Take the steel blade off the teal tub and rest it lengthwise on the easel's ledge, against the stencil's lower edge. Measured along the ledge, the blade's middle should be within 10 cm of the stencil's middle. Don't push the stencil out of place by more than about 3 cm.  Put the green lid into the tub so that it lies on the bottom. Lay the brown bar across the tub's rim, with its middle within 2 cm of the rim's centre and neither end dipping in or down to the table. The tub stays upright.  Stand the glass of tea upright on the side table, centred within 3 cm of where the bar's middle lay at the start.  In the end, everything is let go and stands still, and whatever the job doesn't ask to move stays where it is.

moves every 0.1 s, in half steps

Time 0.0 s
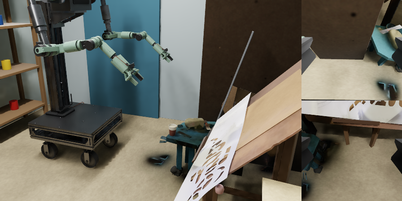C520 R486603616571567479470503405077e352561653 L546614818571565473466497406076e414563870 E500554

B504498493
R502502506 B509496489
R500502506 B513494485
R501500504 B517493483
R501500504 B518492481
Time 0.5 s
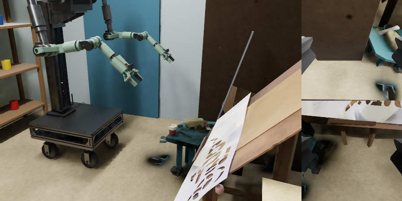C520 R485603611571567478468503405076e352561651 L549615812570565471464497407076e417563866 E500554

R501500504 B518492481
B518491481
B518491481
B518491481
B518491481
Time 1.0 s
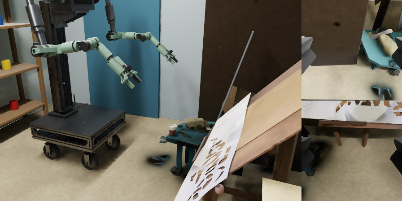C520 R482603601570567475464503407076e351561647 L555615799569565468460497408076e426563859 E500554

B518492481
B518492481
B518492481
B518492481
B518491480
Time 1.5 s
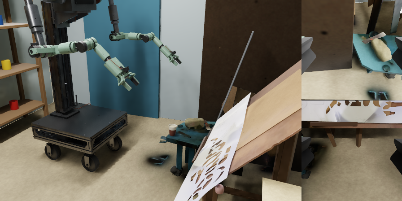C520 R479603591569567472460503408076e350561642 L560615786568565465456497410076e434563851 E500554

B518491480
B518491480
B518491480
B518492481
B518492481
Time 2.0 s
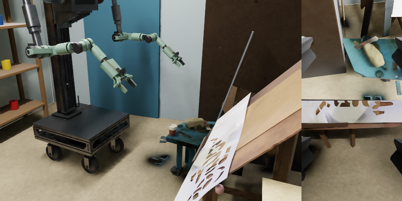C520 R475603581567567469456503410076e348561638 L565615772566565462452497412076e442563843 E500554

B518492481
B518492481
B518492481
B518492481
B518491481
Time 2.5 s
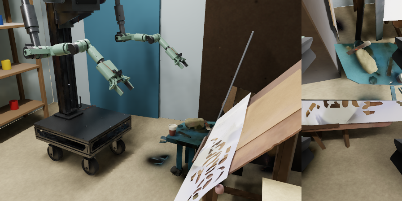C520 R471603571566567466452503412076e347561634 L569615758564565460449497414076e449563834 E500554

B518491481
B518491481
B518492480
B518492480
B518492481
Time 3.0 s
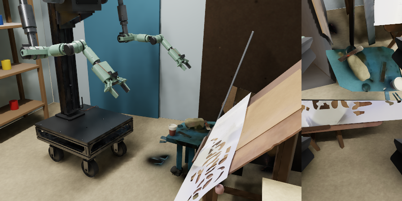C520 R467603562564567463448503415076e345561629 L573615744562565457445497417076e456563825 E500554

B518492481
B518492481
B518491481
B518491481
B518491481
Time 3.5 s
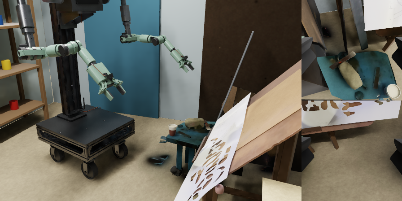C520 R462603552563567460444503417076e343561625 L575615730561565454441497419076e462563816 E500554

B518492481
B519492480
B519492480
B519492480
B518492481
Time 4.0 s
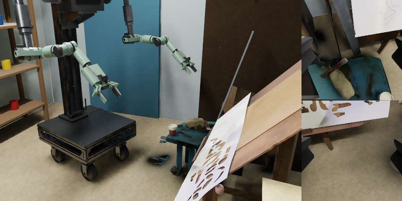C520 R456603543561567458441503419076e341561621 L578615715558565451438497422076e469563807 E500554

B518492481
B518492481
B518492481
B518491481
B518491481
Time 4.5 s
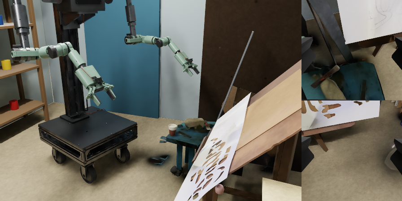C520 R451603534559567455437503422076e339561617 L580615701556565449435497424076e474563797 E500554

B518491480
B519492480
B519492480
B519492481
B518492481
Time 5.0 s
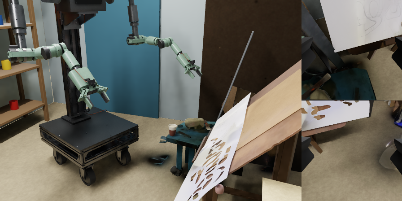C520 R445603525557567453434503425076e337561613 L581615686554565447431497427076e480563787 E500554

B518492481
B518492481
B518492481
B519492481
B519492481
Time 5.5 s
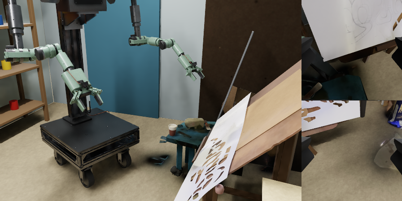C520 R438603517555567450431503428076e334561609 L581615672552565444428497430076e485563777 E500554

B519492481
B518492480
B518492481
B518492480
B518492480
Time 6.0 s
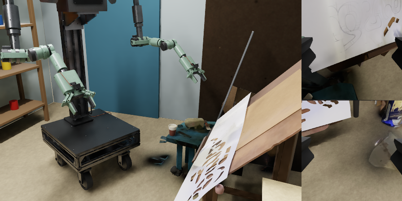C520 R431603508553567448428503431076e331561605 L581615657549565442425497434076e489563766 E500554

B519492481
B519492481
B519492481
B519492481
B518492480
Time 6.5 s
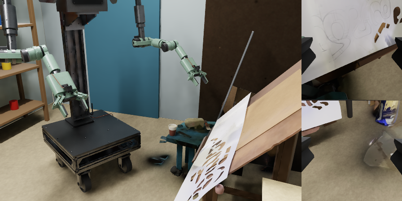C520 R424603500550567446425503434076e329561602 L580615643547565440423497437076e493563755 E500554

B518492480
B518492480
B518492481
B518492481
B519492481
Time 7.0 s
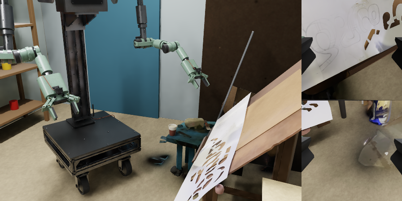C520 R417603493548567443422503437076e325561598 L578615628544565438420497440076e497563744 E500554

B519492481
B519492481
B519492481
B518492481
B518492481
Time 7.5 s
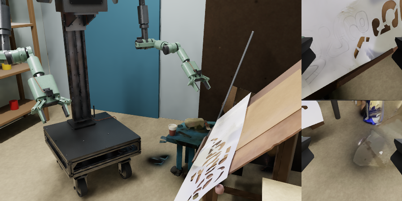C520 R409603486545567441419503441076e322561595 L576615614541565436417497444076e500563733 E500554

B518492481
B518492480
B519492480
B519492481
B519492481
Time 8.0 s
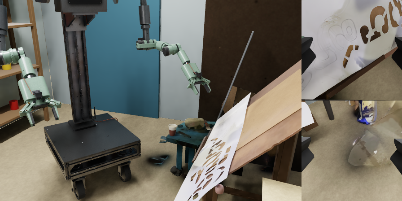C520 R401603479543567439417503444076e319561591 L574615599538565434415497448076e502563722 E500554

B519492481
B518492481
B518492480
B518492480
B519492480
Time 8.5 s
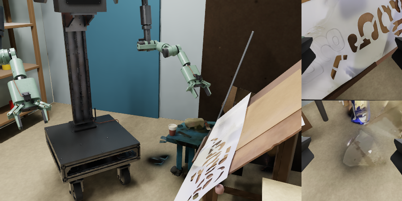C520 R392603472540567438415503448076e315561588 L570615585535565433413497451076e504563711 E500554

B519492481
B519493481
B519493481
B514495486
B509496491
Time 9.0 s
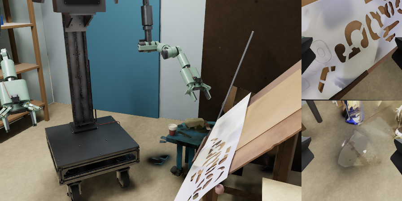C520 R384603466538567436412503452076e312561585 L567615572533565431411497455076e506563701 E500554

B505498495
hold
hold
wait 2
L505502516502502501469
L509502531506502501469
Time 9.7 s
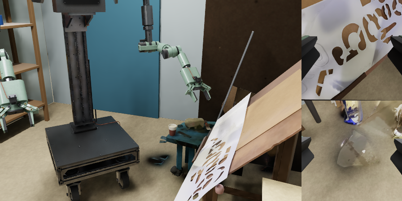C520 R383603465537567436412503452076e312561585 L567614571532565431410497456060e508562701 E500554

L521506569513506502476
L531508598518510505495e571478576
L542512622522510504506
L543512629523510503500
L542512631522512504500
